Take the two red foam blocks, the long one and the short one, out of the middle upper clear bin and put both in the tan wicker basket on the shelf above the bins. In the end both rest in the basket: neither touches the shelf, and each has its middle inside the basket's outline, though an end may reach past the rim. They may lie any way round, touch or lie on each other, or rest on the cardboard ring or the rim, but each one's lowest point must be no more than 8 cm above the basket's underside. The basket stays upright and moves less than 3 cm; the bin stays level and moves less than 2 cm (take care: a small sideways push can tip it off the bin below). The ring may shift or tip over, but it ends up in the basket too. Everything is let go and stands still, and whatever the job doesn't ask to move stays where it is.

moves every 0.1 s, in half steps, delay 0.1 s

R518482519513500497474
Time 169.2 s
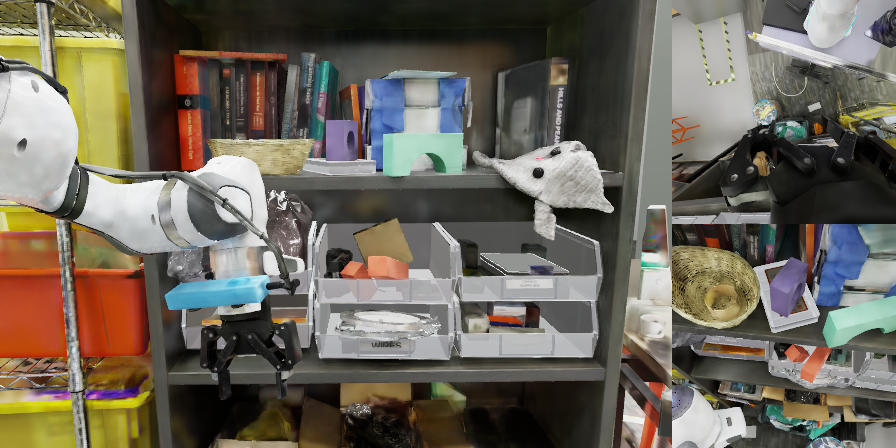C511 R473594396509596473405516527088e414501309

R535462539524500496474
R564430569544500491477
R586404588558500491487
R599386599567500489500
R603380602572500488500
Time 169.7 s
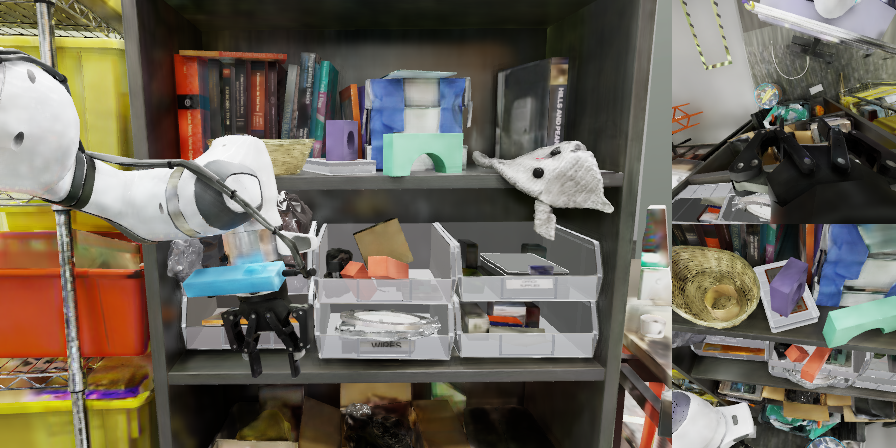C511 R482586407514599493406515531062e414501307

R602378604572500488500
R602380604572500488500
R604382605572500488500
R604382607572498488500
R596394605565498489500
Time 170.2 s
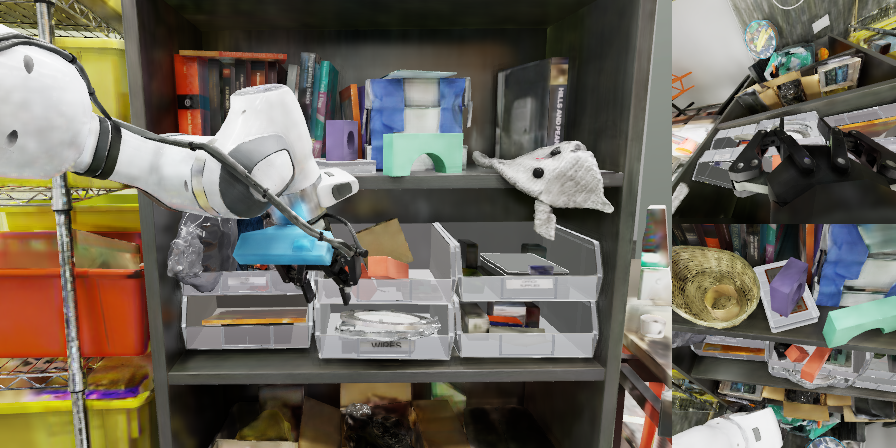C511 R501563426522590538408507538062e417502305

R591404601559498489500
R573426584546498492500
R560442568535498493500
R540464544520498495500
R526476528512498495500
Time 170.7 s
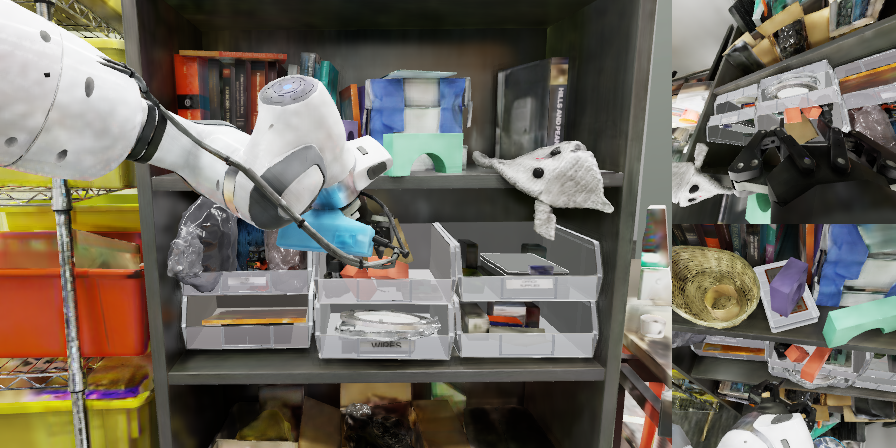C511 R514549441527571565408499539062e424500307

R515484514505498497500
R509488511
R508488508
R509490506
R509492506
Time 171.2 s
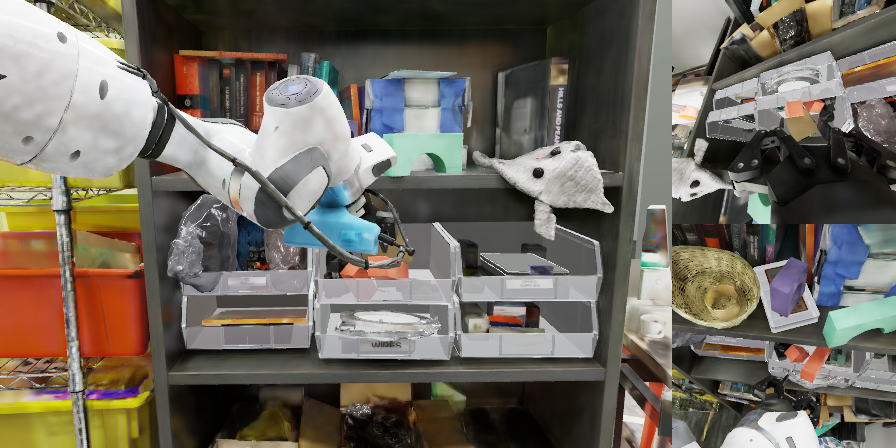C511 R516547443527569567408499539062e426500309

R507496504
R505500503
hold
hold
hold
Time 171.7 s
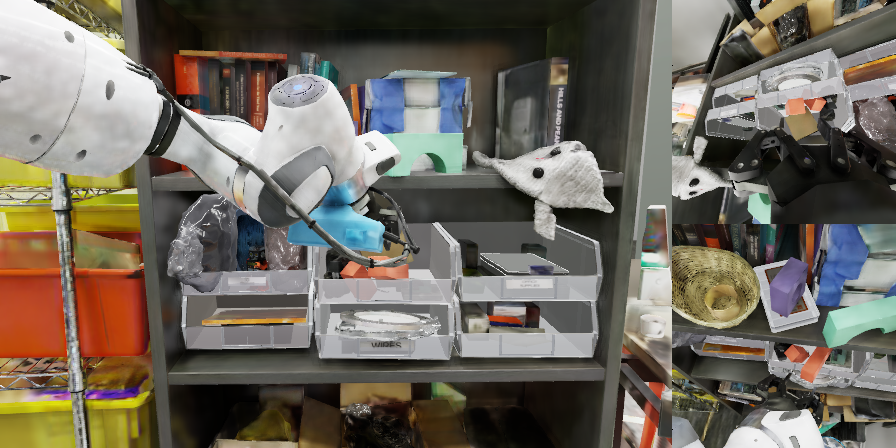C511 R517547444527569567408499538062e426500310

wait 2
R507520519
R515540535
R515542535
R520550541
R520544541
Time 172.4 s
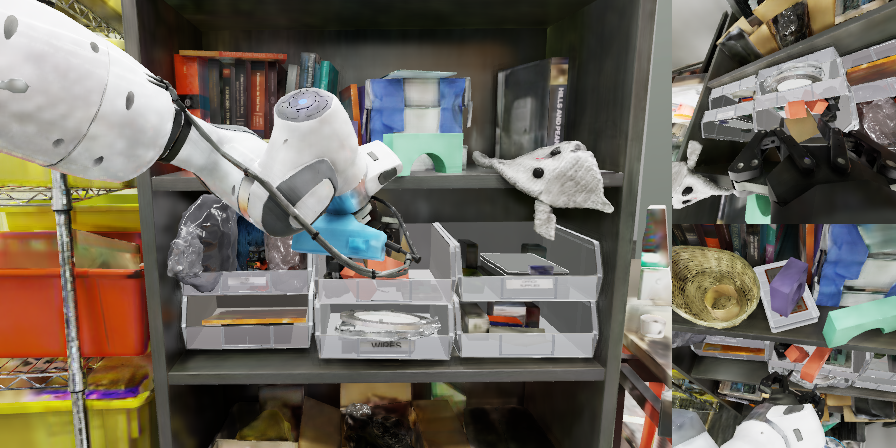C511 R518550447527568568407499538062e428499312

R519540538
R518534534
R515528529
R513518520
R510514517
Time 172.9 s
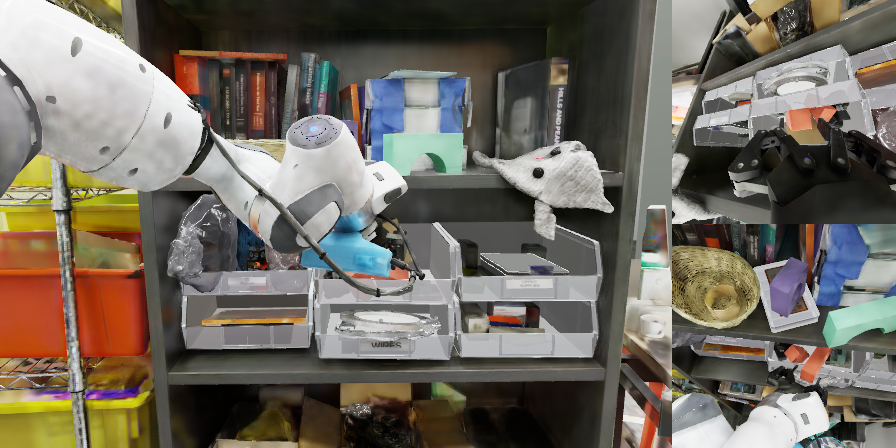C511 R521558453527569567408499538062e432498321

R508510515
R507510514
R507512514
R507514514
R507512512
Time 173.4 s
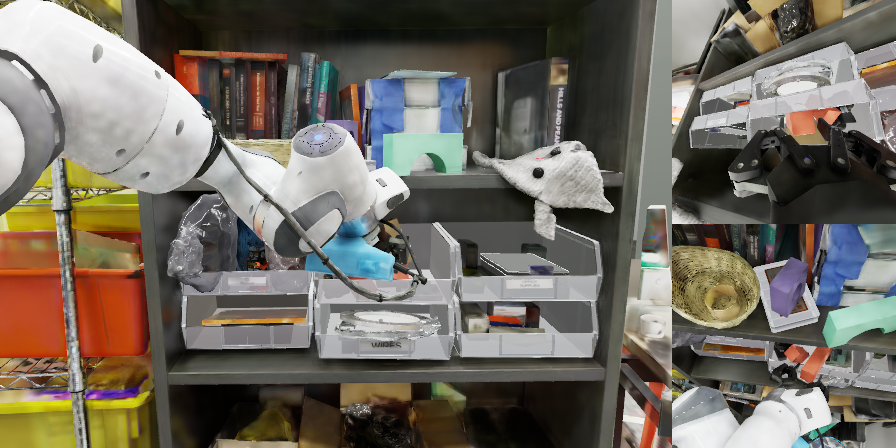C511 R522561456527569568408499538062e434498324

R506508510501500498460
R504504507501500498460
R501502502500500500460
R499500502500500500460
R500500500500500500461
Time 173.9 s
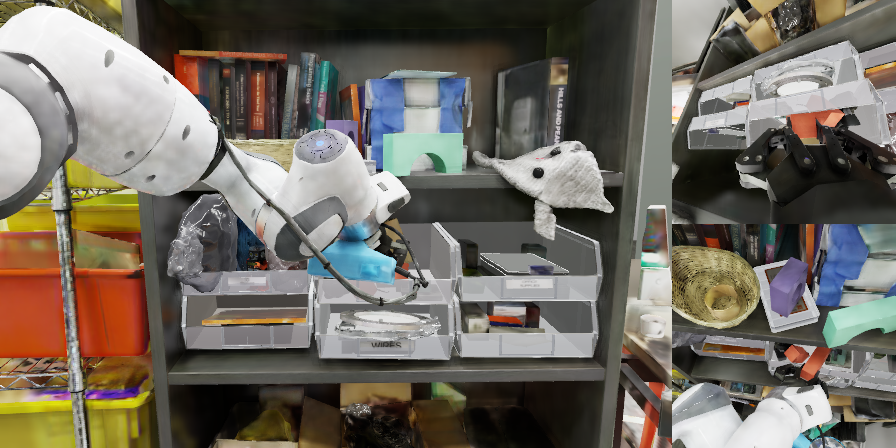C511 R523562457527568568408500538035e434498326

R500500500500500500470
R500500500500500500470
R500500500500500500470
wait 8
R495480488
R490460477
R474442437
R455430397
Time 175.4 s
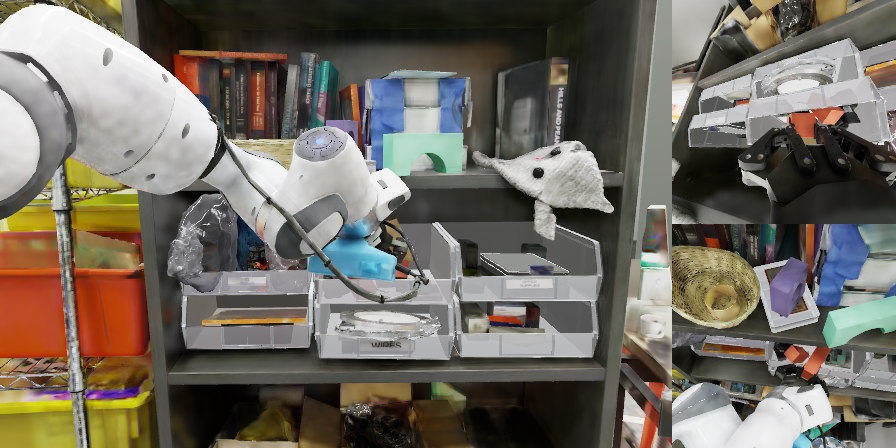C511 R523560457528568568407500538031e434498324

R435428358
R419432333
R408436320
R403442316
R407428332498498501490
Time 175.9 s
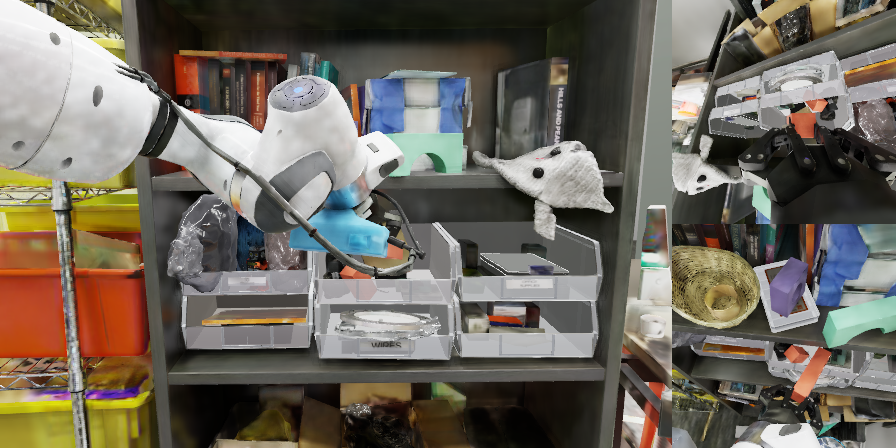C511 R516545437527567569407499537031e424502304

R414414350498496501490
R430388390496490499490
R448368426496486499490
R466354456494484498490
R479344478492482498490
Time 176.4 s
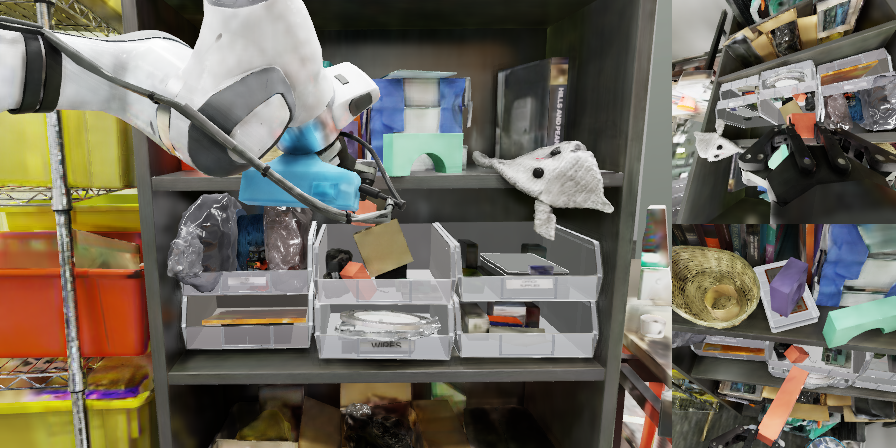C511 R504526417522565572405498531031e413512284

R486342492492478498490
R488340499492476500490
R471350515492476500490
R452358533492476500490
R416394558494480500490
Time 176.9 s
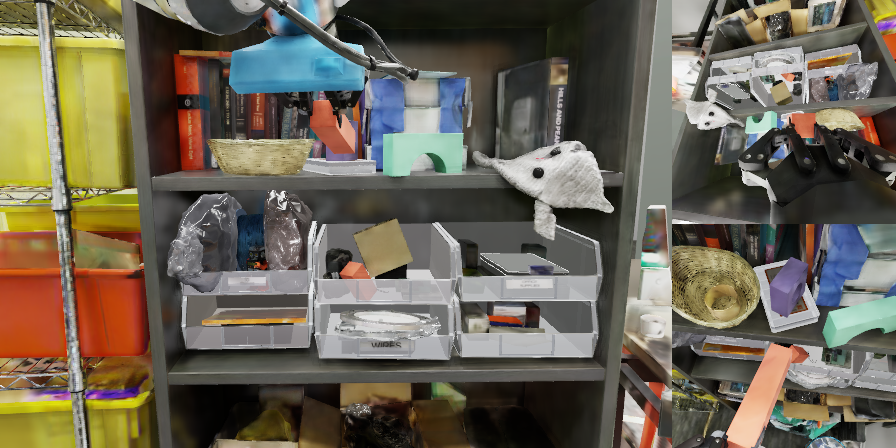C511 R498493414511565576401499516031e420509286

R392426577492484500490
R384462578491488502490
R386484575491494502490
R411496555493498504490
R434500536495502505490
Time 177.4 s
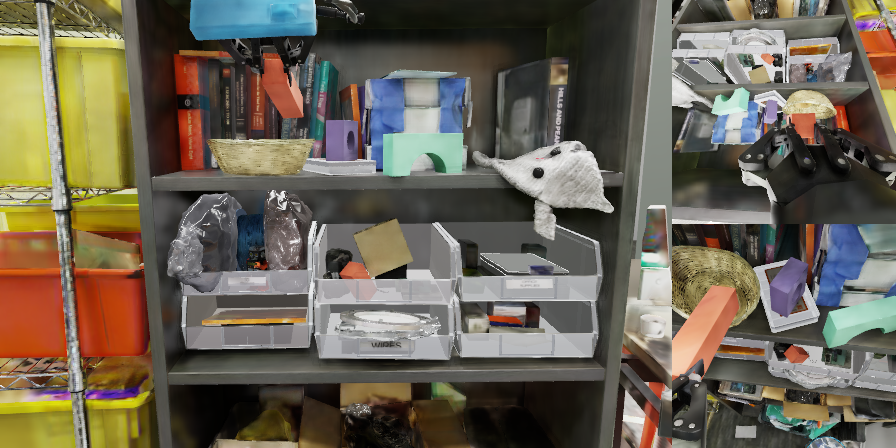C511 R478480428503565576400501503031e423505293

R464500517497504505490
R484500504497506503490
R494500498497506503490
R497500497497506503490
R497502497497506503490
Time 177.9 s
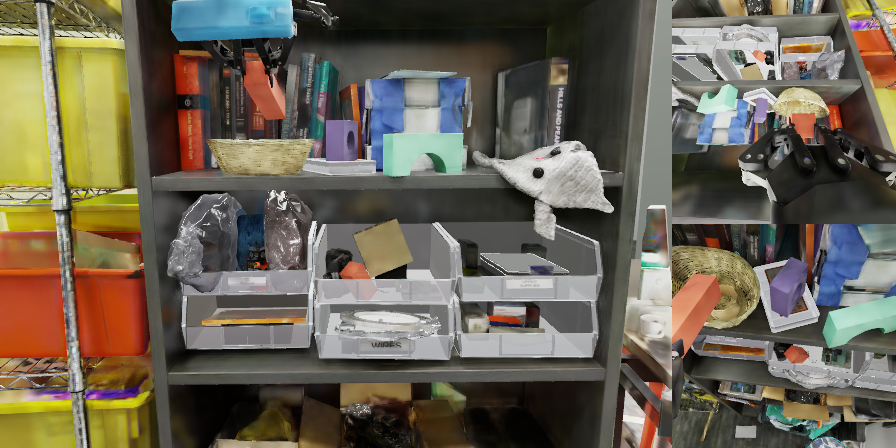C511 R472480432501566575400501501031e423504295

R497502497497506503490
R497502497497506503490
R497502497
R501504496
R503504495
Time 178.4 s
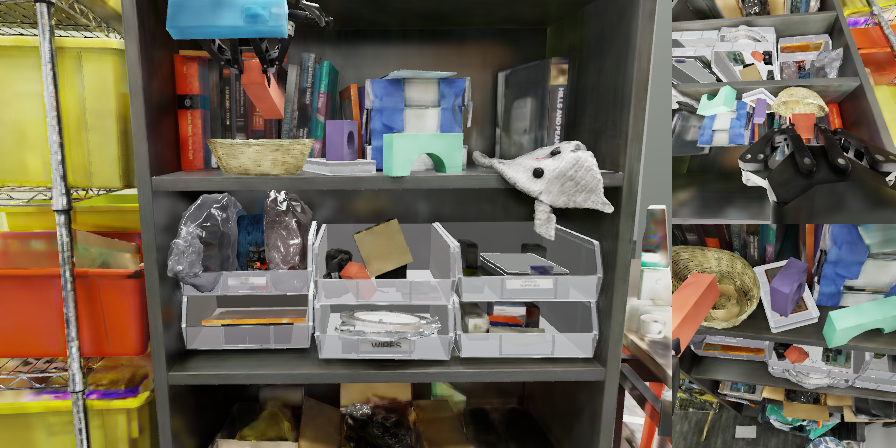C511 R471480432501566575400498503031e423504295

R508504494
R507502496
R505502497
hold
hold
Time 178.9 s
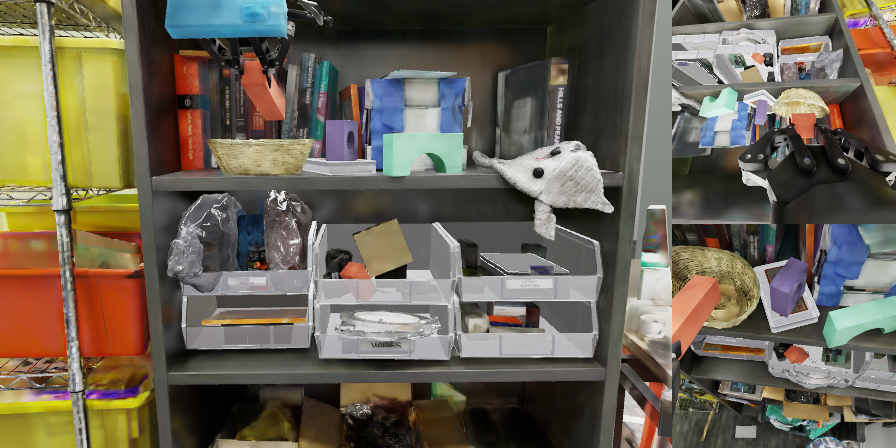C511 R472480432502567574400498504031e422504295

hold
hold
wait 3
R497510526502498499490
R494520552504496499490
R493530579504494499490
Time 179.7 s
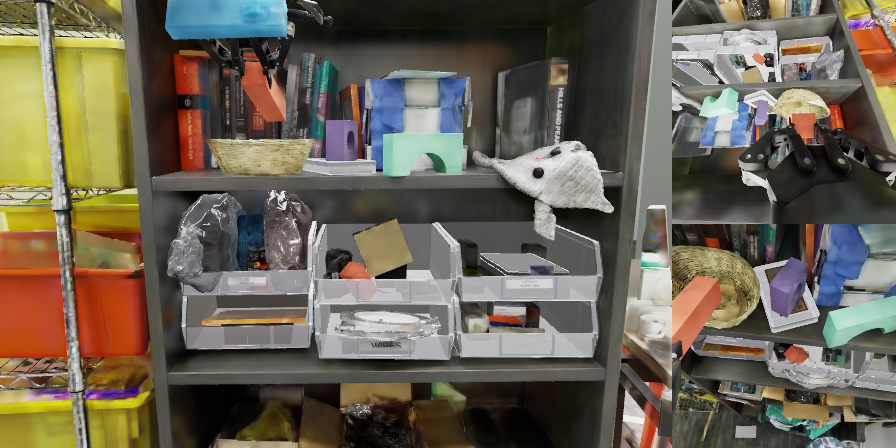C511 R472481432503567574400499504031e422504296

R492536597509494498490
R489536594508492500490
R486538581510492501490
R485536562510492503490
R486534546510492503490
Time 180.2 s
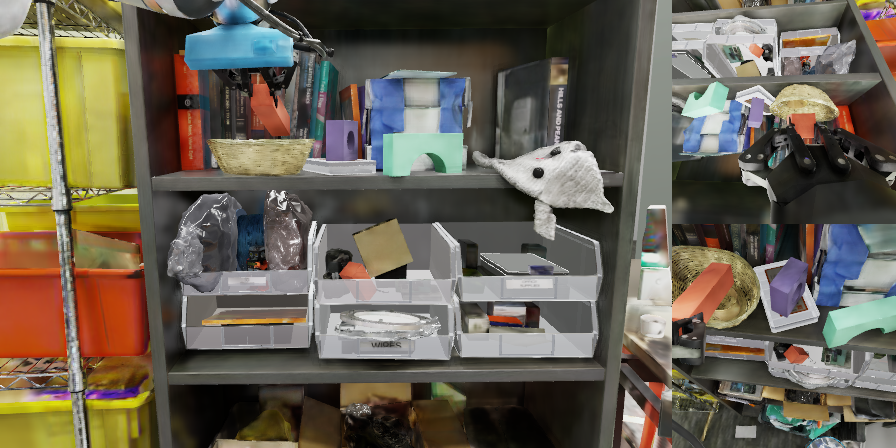C511 R472488447503567574400501504031e424501303

R484528535510492503490
R484524529510492503490
R484520522510492503490
R485520519508494502490
R485518517508494502490
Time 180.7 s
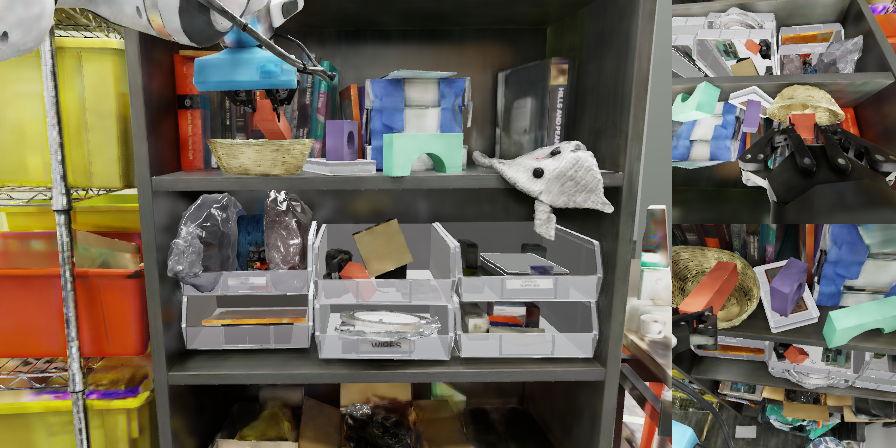C511 R472493452503567574400500503031e425501305

R486518515508494502490
R486518515508494502490
R486516513508494502490
R485510510510494503536
R485506510510494503536
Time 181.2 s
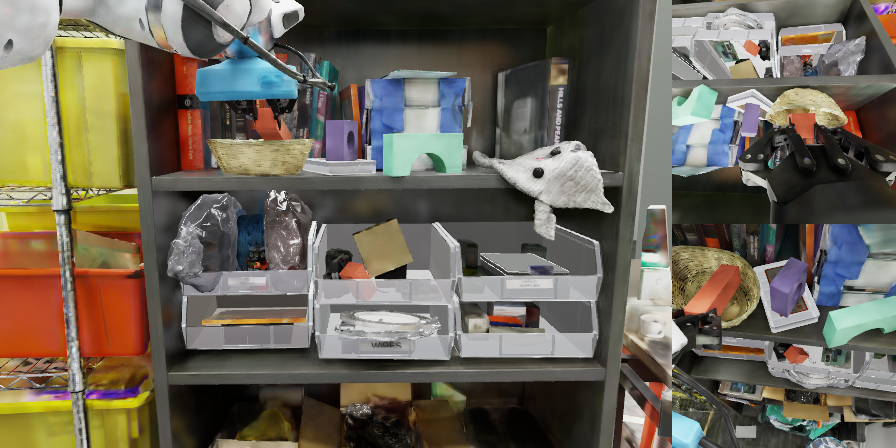C511 R472496454503567574400500504031e425501305

R483504508508494502536
R484502506508492502526
R484502506508492502517
R484502506508494502508
R487502503506494502500
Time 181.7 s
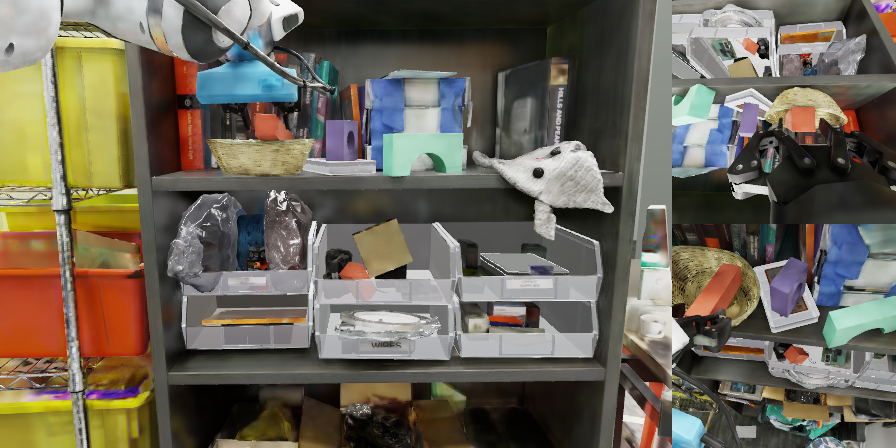C511 R472496455502566575400500503066e425501305

R492502498504496501500
R495500495
R500498494
R500498494
hold
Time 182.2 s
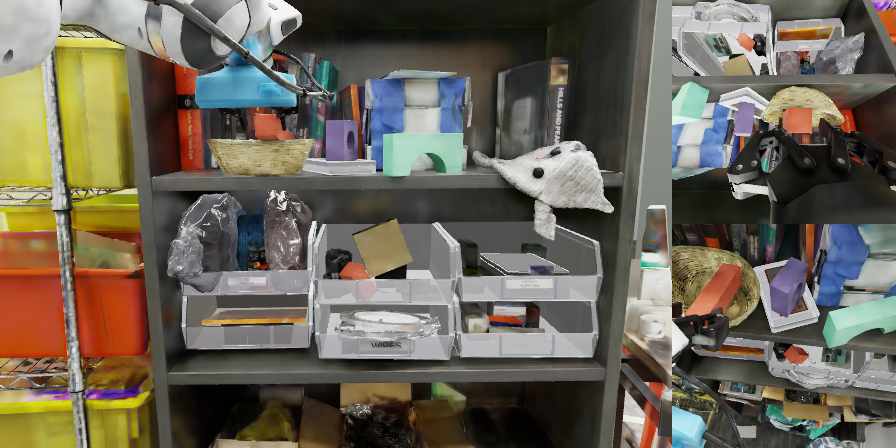C511 R470496455500564577400500501066e425501304

hold
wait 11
R502494471
R499488442
R510498395
R518512356501500498500
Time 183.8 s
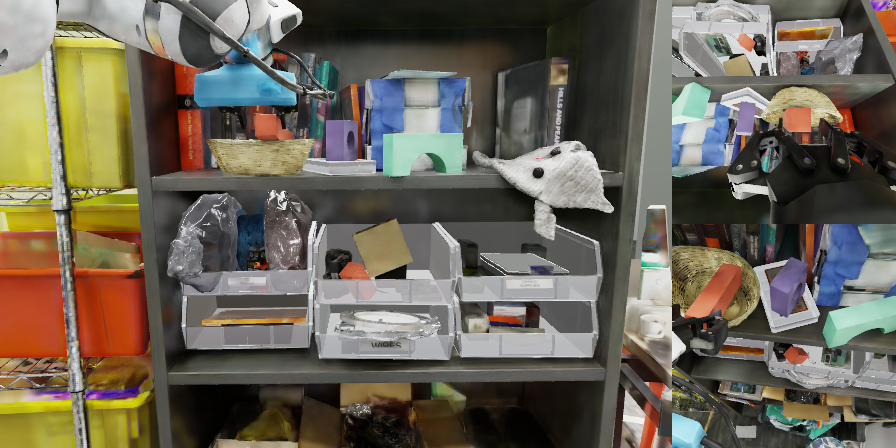C511 R470495453500564577400499500066e425502301

R547564372502502499500
R569612407505504497500
R585652446505506497500
R593668478505506497500
R593670492507506498500
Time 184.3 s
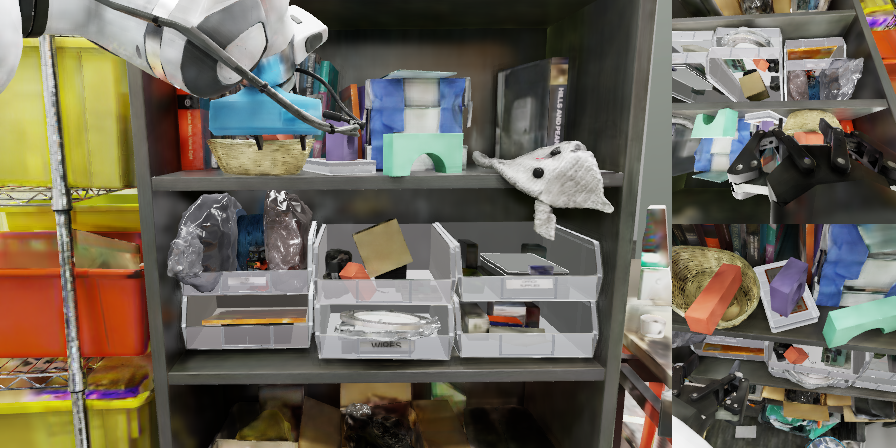C511 R482508437501562579400499502066e424507288

R590660497509504498500
R581646514509502498500
R575638531508502500500
R563622557506502500500
R556612575
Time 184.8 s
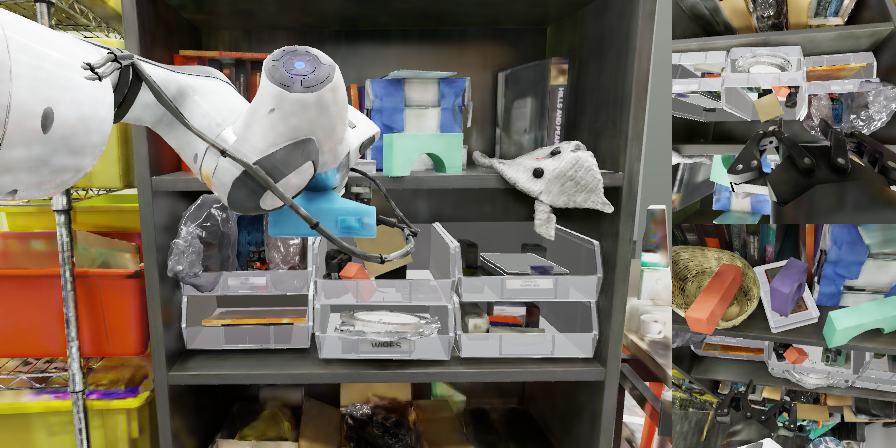C511 R500537438504559581400499505066e431507289

R548596590
R545588595
R540564583
R537544570
R529518547
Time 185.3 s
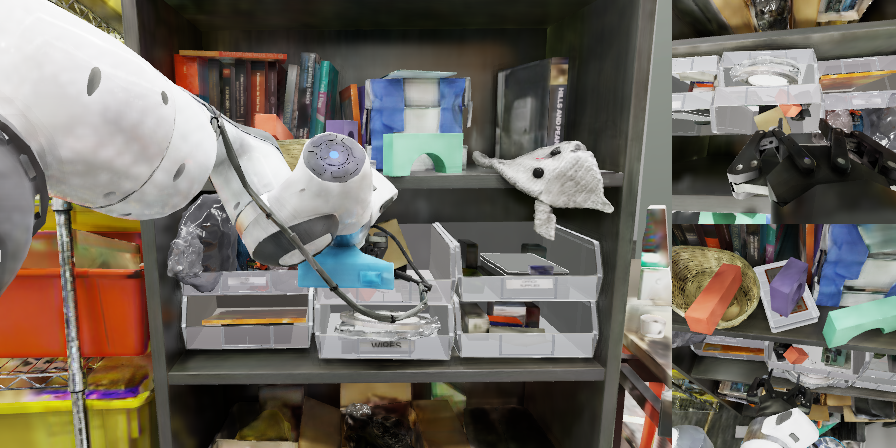C511 R506555451503558582400498505066e443504301

R521500529
R515490514
R512486508
R509488505
R507492504
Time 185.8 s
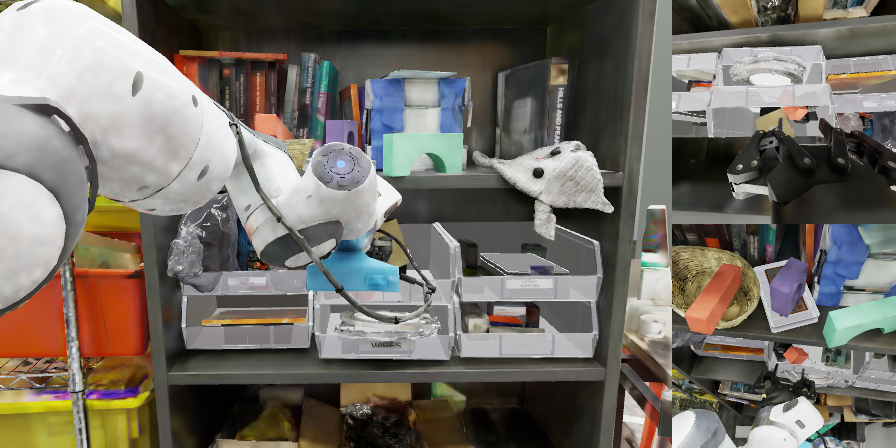C511 R509558456504558581400499506066e446502308

R503496505
hold
hold
hold
hold
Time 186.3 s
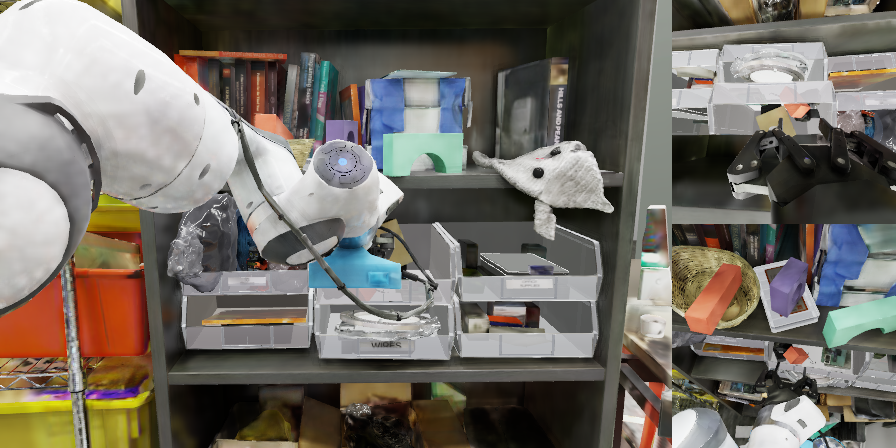C511 R509557456505558582400500506066e447502308

hold
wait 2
R499512512
R499522527
R499534541
R499542549
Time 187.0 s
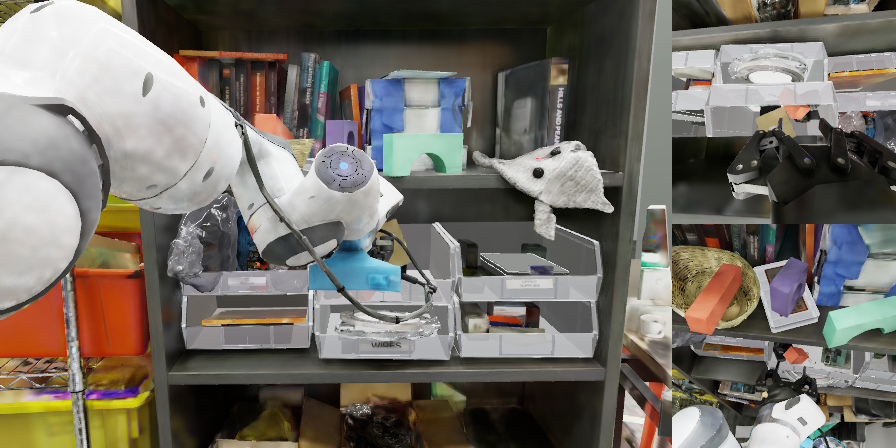C511 R509559458504557582400499506066e448502310

R500542548
R499540541
R505528528
R510518517
R516506509
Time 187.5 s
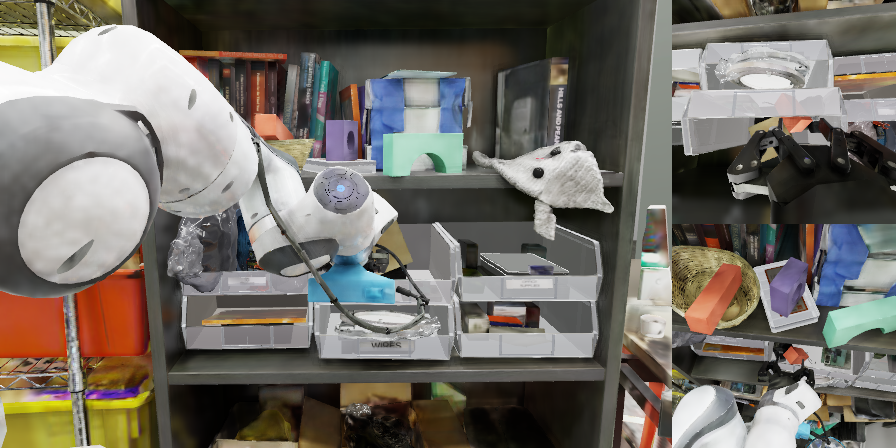C511 R508566465504558582400499505066e451502318

R522500504
R525496500
R525494500
R522492502
R518492503
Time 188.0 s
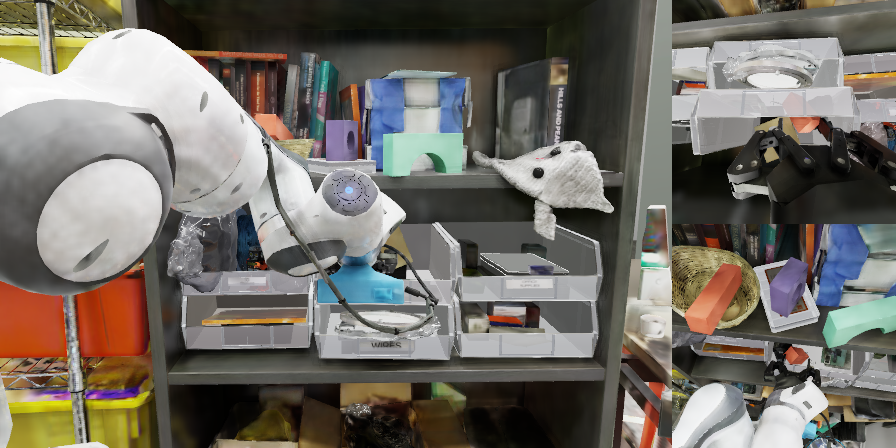C511 R513566466506557582400500507066e453502320

R512494503
R511496505
R511498507
R509500506
R507500506
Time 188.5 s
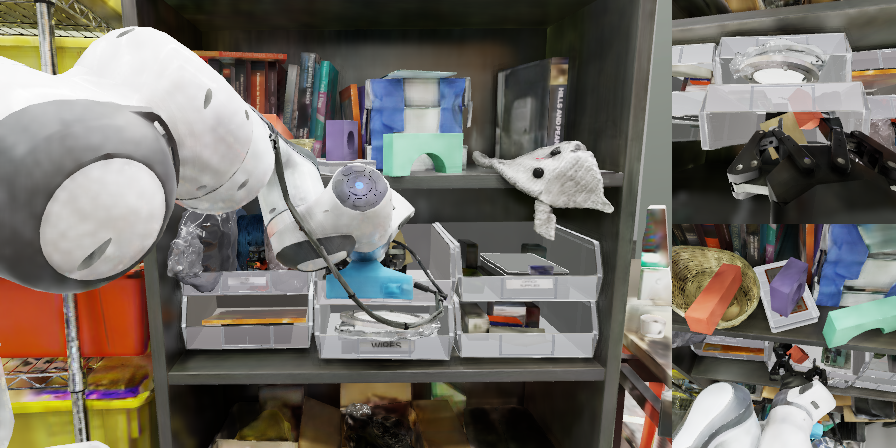C511 R516564466506557582400500507066e453502321

R505500505
R503502505
R499504502
R498504501
R496506501
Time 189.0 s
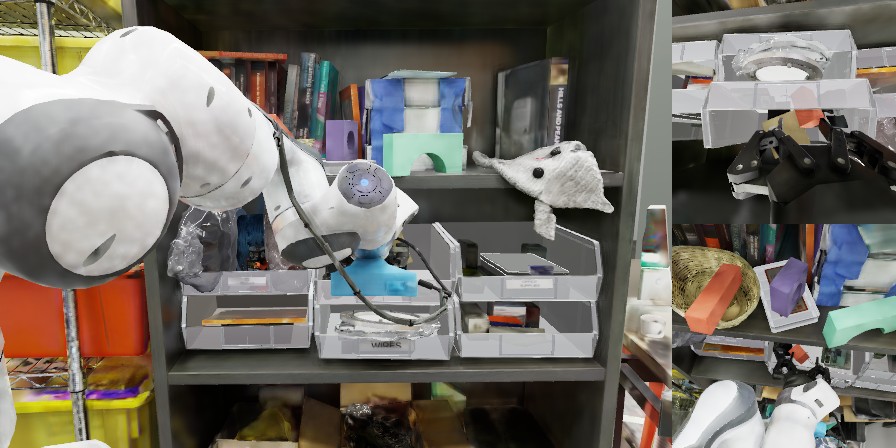C511 R518564467506557582400501507066e453502322

R496506501
R496504501
hold
hold
hold
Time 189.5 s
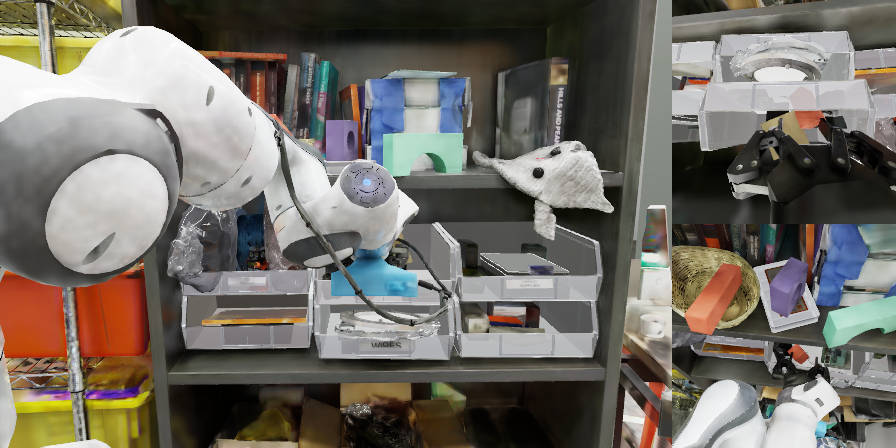C511 R517564467505558582400500506066e453502323

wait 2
R502500507
R502498515
R503500521502500501500
R499500527
R499506527504500499494
R500508525505500497494
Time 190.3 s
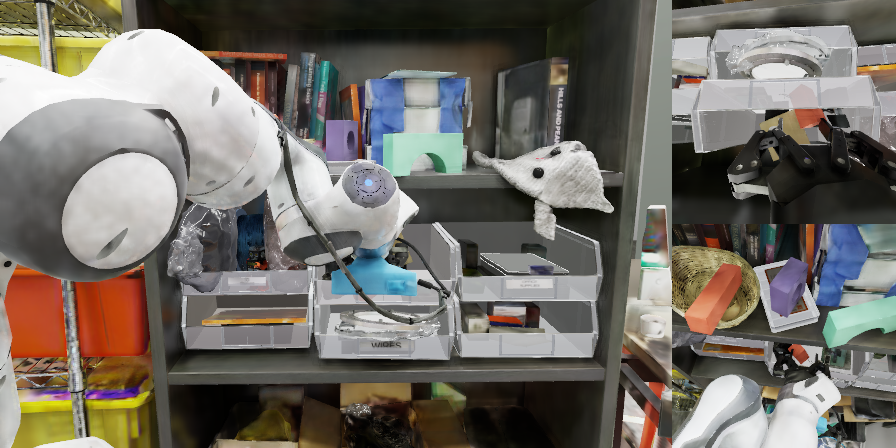C511 R517564470504557582400499505065e454502325

R501508519
R503514513
R501518511
R504512509502502499500
R502510509
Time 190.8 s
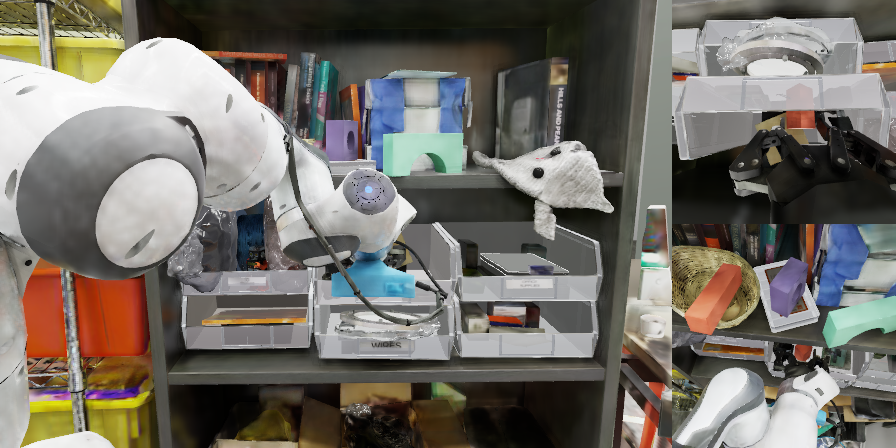C511 R516566474503556583400499504059e455503328

R502508507
R503504505
R503502503
hold
hold
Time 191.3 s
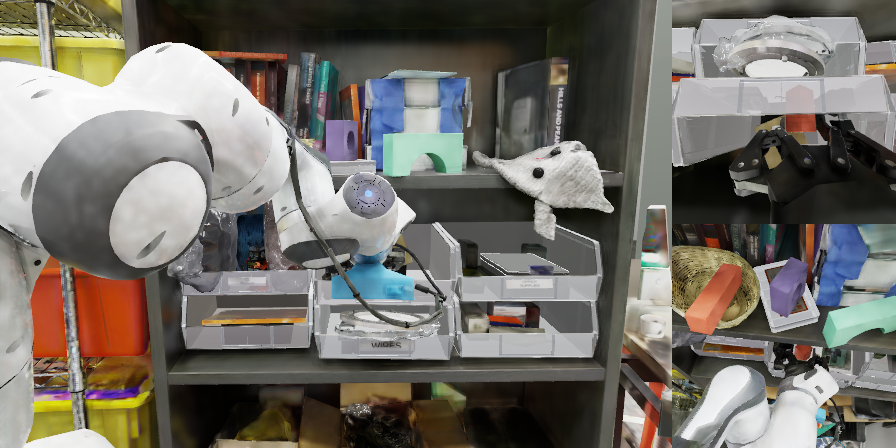C511 R516567475503556583400499504059e456503329

hold
hold
hold
R497504497
R497504497
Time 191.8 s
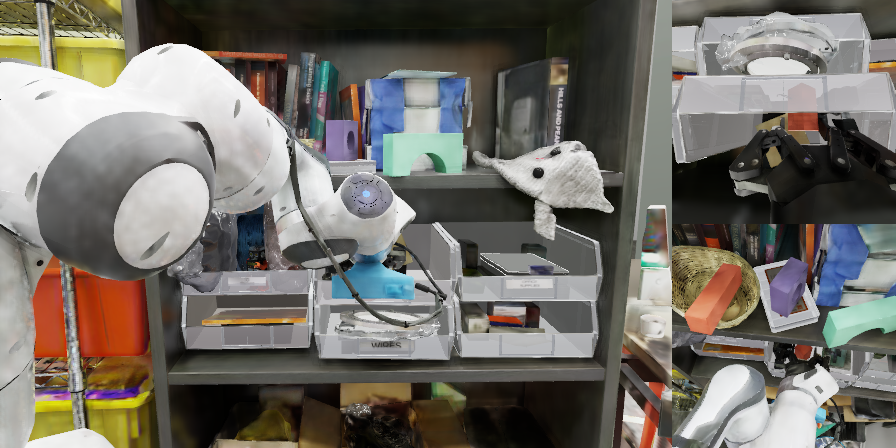C511 R517567475504555583400500505059e457503329

R497506497
R497504497
R496502499
hold
hold
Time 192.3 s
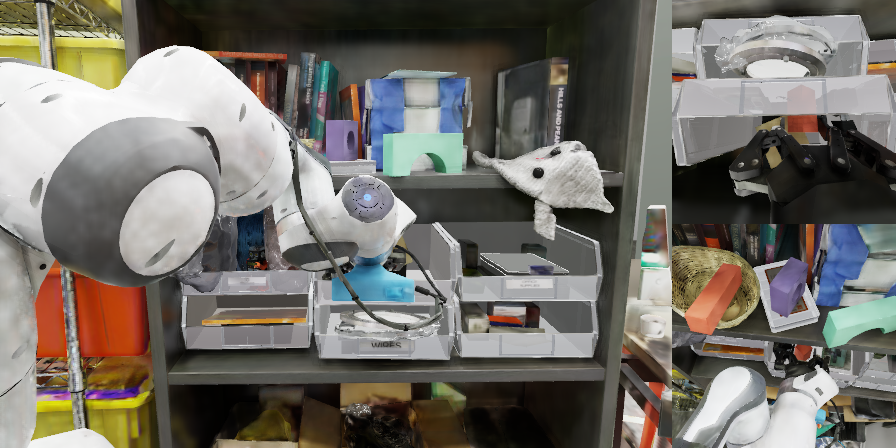C511 R517567475504555584400499505059e458504328

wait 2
R500500500501500498460
R500500500501502498460
R501500498500500500460
R500500500500500500460
R501500498500500500460
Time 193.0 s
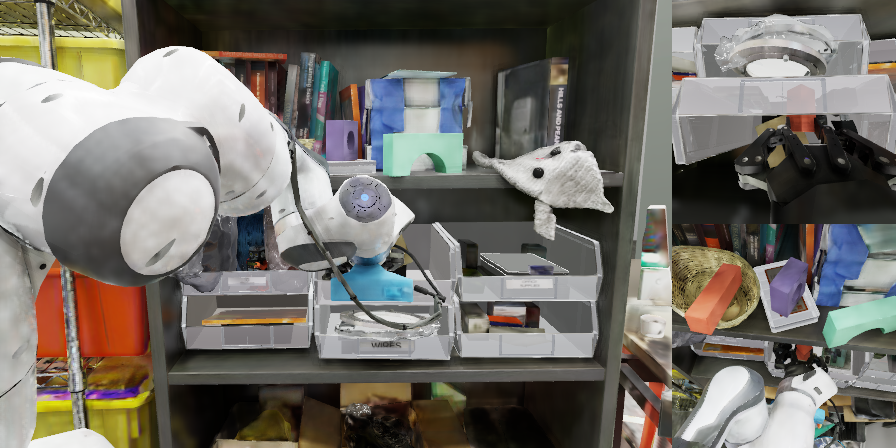C511 R517567475504555584400500505043e458504328

R501500498500500500460
R501500498500500500460
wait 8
R501476498504502499490
R501452498508502500490
R501428496513504499490
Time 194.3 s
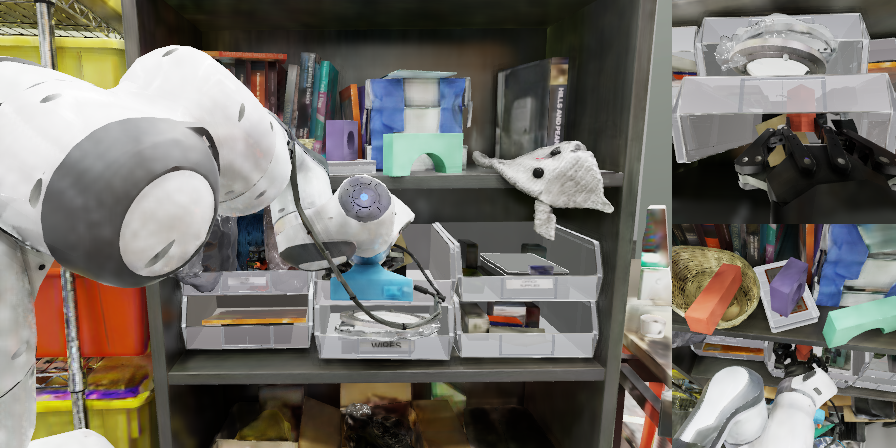C511 R517566475505554584400500506043e457504327

R502416494515506500490
R501412480514506502490
R500412463512506503490
R496430439505506503490
R493450419498504506490
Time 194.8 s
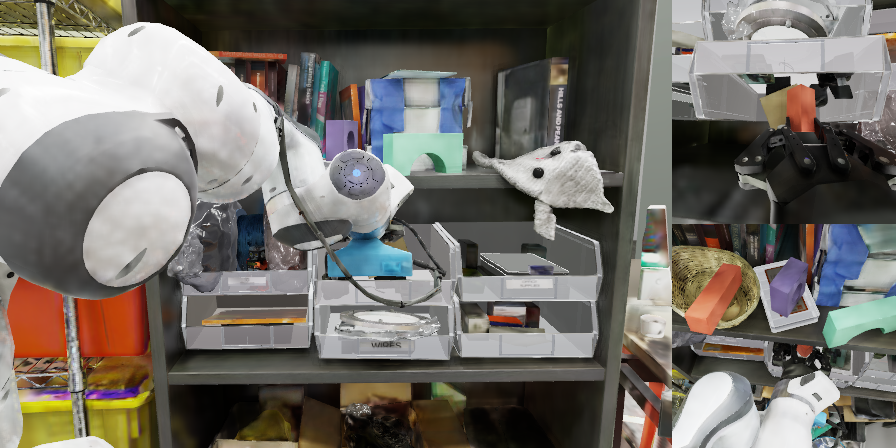C511 R517550472509546588400502509043e455503320

R489472418496502507490
R483480417492500508490
R477482415489500509490
R473478410489500509490
R477488434491500510490
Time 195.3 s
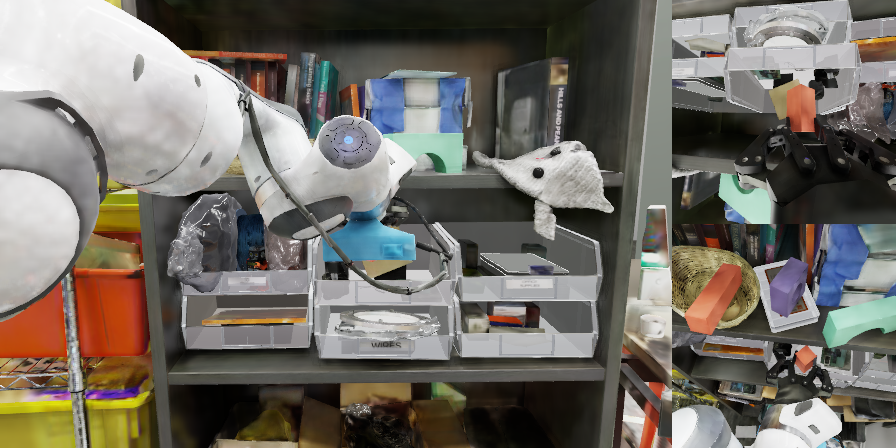C511 R517541457511547587401503511043e446503307

R473486433489500509490
R467484429487500511490
R466476420483500510490
R471482432485500510490
R460464419485500510490
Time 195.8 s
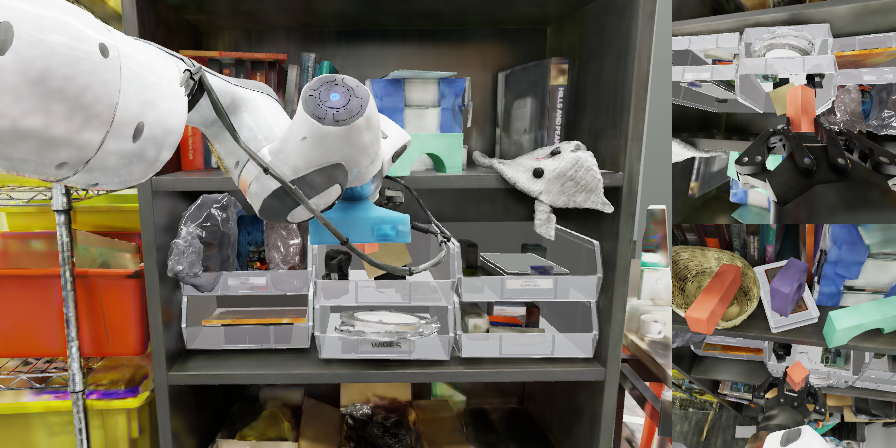C511 R513535446511552585401504511043e437504298

R446448407484500512490
R428422414485500510490
R415398425489500509490
R408386450494500509490
R409384469495500509490
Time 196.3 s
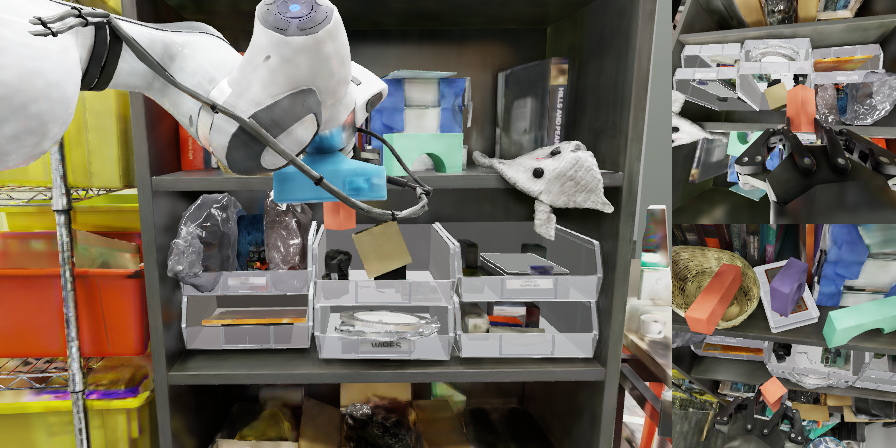C511 R501519431509557582400504508043e424508287

R413390483495500509490
R420392491493502511490
R423392494493502511490
R424390496494502509490
R423396510494502509490
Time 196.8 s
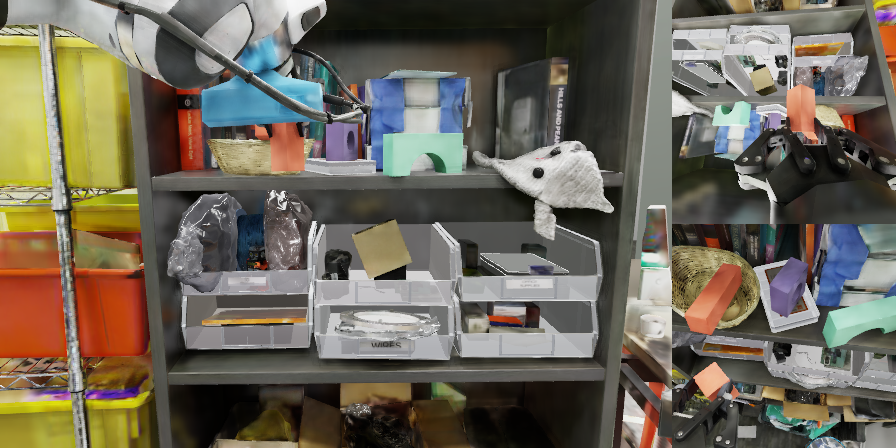C511 R481496428506556582400503506043e418511283

R417402523494502509490
R428428543494504509490
R440452560494506509490
R453472572492506508490
R477488560491506510490
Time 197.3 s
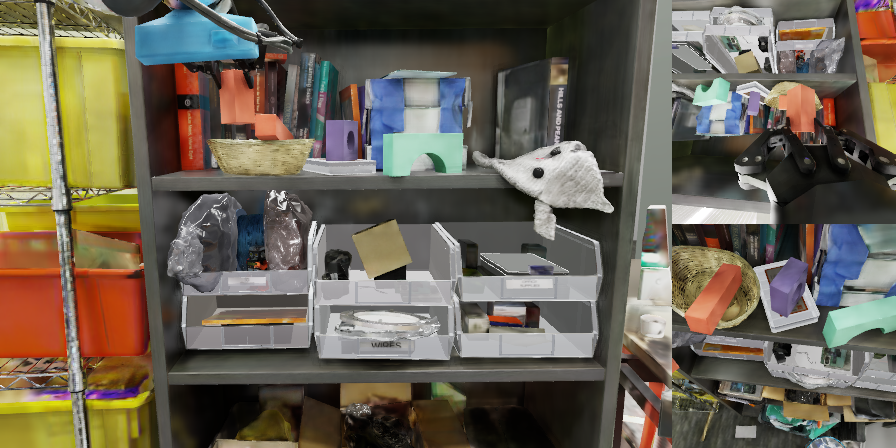C511 R463480432505556583400503504043e416509286

R486492558494506509490
R494496554494506509490
R492496552496506507490
R493494548496508507490
R496494545498508508490
